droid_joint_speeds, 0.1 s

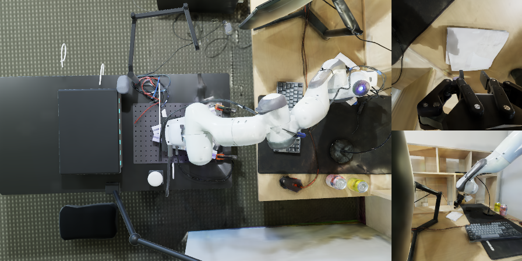R joints 2 51 20 -83 -1 153 -36, 762 280 105, 28 32 -91, -74 67 1, 40. Camera -62 15 1981, 3 0 -100, 100 -3 3

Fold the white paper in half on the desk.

[0.03, -0.03, -0.04, -0.01, -0.03, -0.01, 0.03, 0.54]
